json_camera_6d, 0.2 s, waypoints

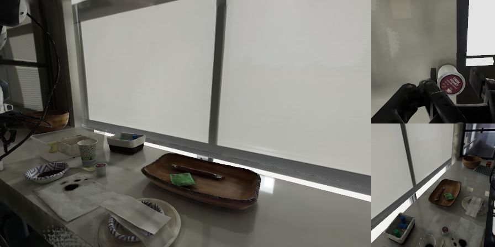R -807 124 780, -5 98 22, -56 15 -81, 48. Camera 407, 3 -98 -21
{"arm": {"position": [-0.807, 0.124, 0.780], "rotation": [0.827, 0.164, -0.538, -0.560, 0.150, -0.815], "gripper": 0.048}}

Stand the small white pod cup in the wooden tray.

{"arm": {"position": [-0.824, 0.128, 0.796], "rotation": [0.826, 0.150, -0.543, -0.562, 0.155, -0.812], "gripper": 0.049}}
